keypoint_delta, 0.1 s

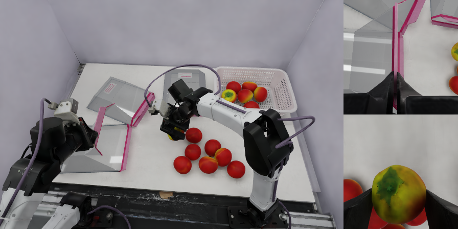R -3 740 437, -47 88 9, 18 -1 98, 70. L -276 606 351, 15 50 85, 97 -26 -2, 3. Camera 838, -2 82 57, 100 3 0

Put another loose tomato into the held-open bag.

R501484496498495528485497461 L500500500496501500504499500
